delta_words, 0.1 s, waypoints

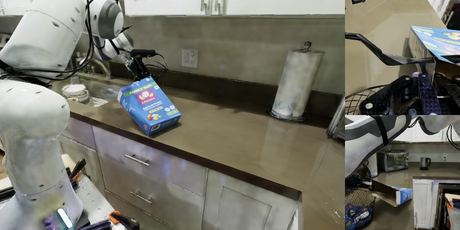R -93 303 896, 57 53 -63, -68 -11 -72, 4. Camera 427, 0 45 90, 100 -1 0

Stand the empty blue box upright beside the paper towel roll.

R up 5 tipaway 0 close 1
